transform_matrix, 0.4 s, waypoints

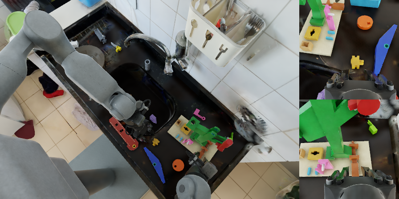R 492 -291 223, 52 6 -86, 10 -100 -1, 33. L 379 -72 192, 10 -49 -87, -97 -23 2, 39. Camera 293 -157 1080, 23 25 -94, 73 -68 0
right matrix: 0.851 0.098 0.515 0.492 0.080 -0.995 0.057 -0.291 0.518 -0.007 -0.855 0.223; gripper: 0.033
left matrix: 0.209 -0.973 0.098 0.379 -0.840 -0.230 -0.492 -0.072 0.501 0.021 -0.865 0.192; gripper: 0.039

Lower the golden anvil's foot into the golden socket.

right matrix: 0.851 0.098 0.515 0.492 0.080 -0.995 0.056 -0.291 0.518 -0.007 -0.855 0.223; gripper: 0.034
left matrix: 0.207 -0.973 0.101 0.383 -0.843 -0.230 -0.487 -0.081 0.497 0.015 -0.868 0.183; gripper: 0.040
